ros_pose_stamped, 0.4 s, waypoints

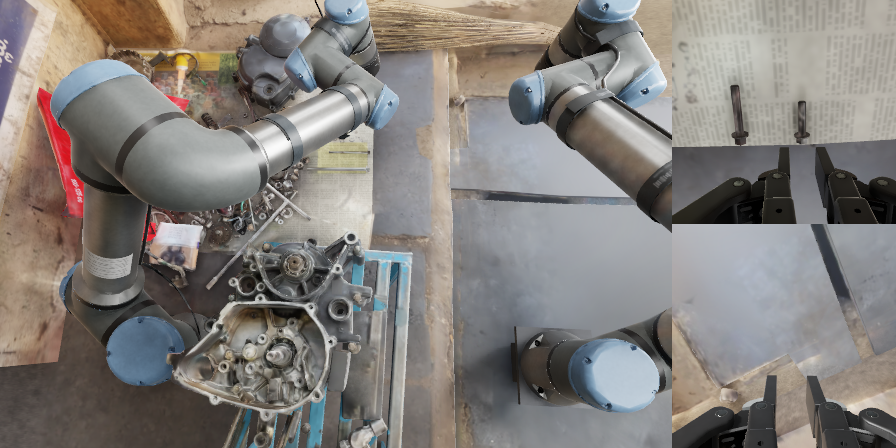R 559 -335 122, 0 0 -100, -89 45 0, 22. L 622 13 40, 0 -20 -98, 100 -1 0, 19. Camera 44 44 989, 25 4 -97, 5 -100 -3
right_pose: {position: {x: 0.5587, y: -0.3348, z: 0.1220}, orientation: {x: 0.526, y: -0.850, z: 0.000, w: 0.001}}
right_gripper: {position: 0.0219}
left_pose: {position: {x: 0.6220, y: 0.0126, z: 0.0399}, orientation: {x: 0.706, y: 0.701, z: -0.071, w: 0.071}}
left_gripper: {position: 0.0192}

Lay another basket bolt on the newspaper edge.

right_pose: {position: {x: 0.5587, y: -0.3350, z: 0.1221}, orientation: {x: 0.526, y: -0.850, z: 0.000, w: 0.000}}
right_gripper: {position: 0.0218}
left_pose: {position: {x: 0.6089, y: 0.0679, z: 0.0907}, orientation: {x: 0.542, y: 0.835, z: -0.071, w: 0.058}}
left_gripper: {position: 0.0196}
